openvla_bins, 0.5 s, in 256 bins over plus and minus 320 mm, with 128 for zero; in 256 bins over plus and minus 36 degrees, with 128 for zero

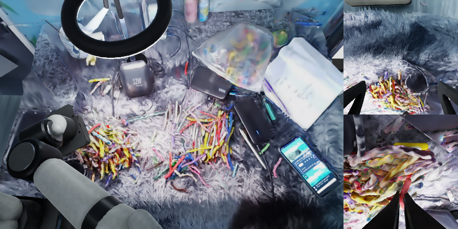R -223 49 660, 14 17 98, -44 -87 21, 5. L -228 200 502, 7 36 93, -100 -4 9, 89. Camera 683, -5 -39 -92

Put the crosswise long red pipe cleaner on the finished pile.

129 128 129 128 128 128 0 128 128 128 128 128 128 253
